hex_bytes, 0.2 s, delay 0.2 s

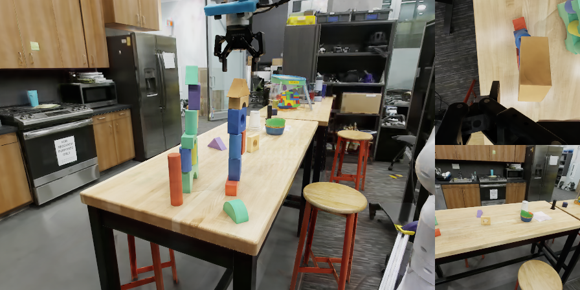R 63 20 802, 1 100 -2, -90 1 43, 88. Camera 394, 0 29 96, 100 0 0

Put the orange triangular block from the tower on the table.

80380386C800800800000
